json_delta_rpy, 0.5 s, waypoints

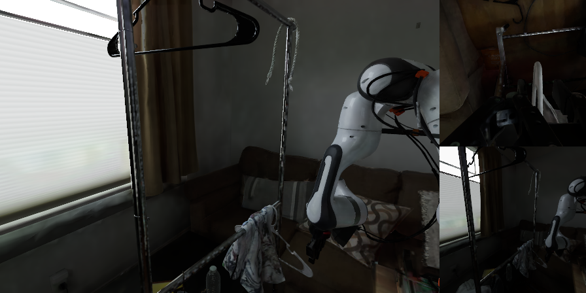R 351 -200 273, 9 -3 -100, 20 98 -1, 32. Camera 210 611 861, 58 -79 -19, -81 -59 0

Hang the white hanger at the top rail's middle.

{"arm": {"position": {"x": 10.7, "y": 4.9, "z": -2.1}, "rotation": {"roll": 0.7, "pitch": -0.4, "yaw": 0.9}}}
